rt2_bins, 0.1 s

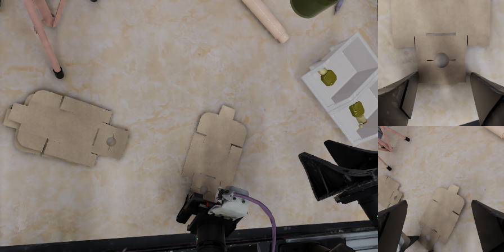R 282 -155 251, 87 37 -33, 22 -88 -43, 91. L 161 -3 22, 67 -23 -71, -32 -95 1, 74. Camera 302 199 703, 5 -24 -97, -1 -97 24

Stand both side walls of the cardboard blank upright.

0 128 128 128 128 128 128 0 128 128 128 128 128 128 48
